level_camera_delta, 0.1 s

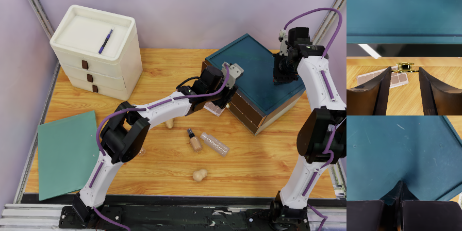R 373 782 604, 3 87 50, 100 0 -7, 0. L 198 833 580, 70 49 53, 60 0 -80, 39. Camera 960, 0 86 51, 100 0 0

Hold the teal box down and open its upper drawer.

R500509498497500501500 L459501471499500501493
